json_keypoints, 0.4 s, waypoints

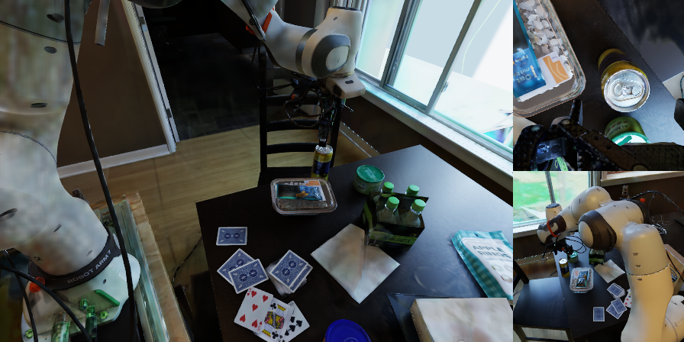R 675 51 187, 2 0 -100, 81 59 1, 88. Camera 161 -405 629, 38 66 -65, 85 -52 -3
{"arm": {"points": [673.2, 50.7, 307.0, 631.4, 19.1, 186.4, 718.6, 82.1, 187.7]}}

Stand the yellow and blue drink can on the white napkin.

{"arm": {"points": [680.6, 50.8, 240.5, 636.0, 21.7, 120.3, 725.8, 81.0, 120.8]}}
